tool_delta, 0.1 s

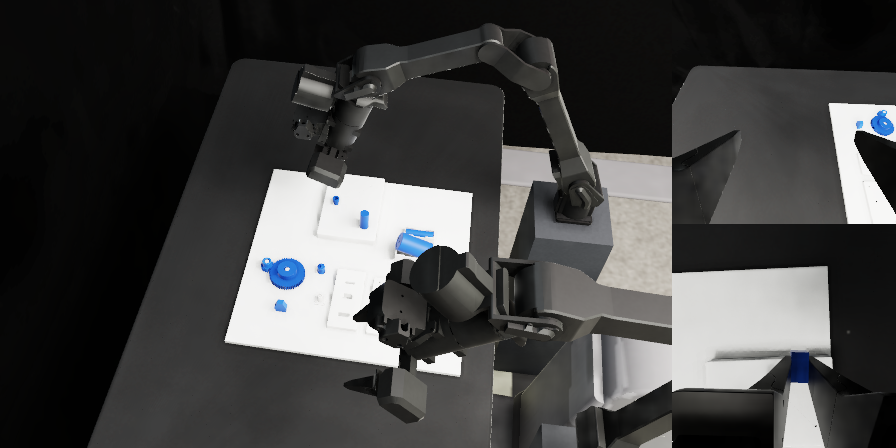R -19 1008 928, -31 95 7, 23 1 97, 9. L 29 812 445, -77 63 11, 13 -2 99, 86. Camera 1096, 0 79 62, 100 0 0

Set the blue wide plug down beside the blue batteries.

R496499493499500502495 L500500500500500500500
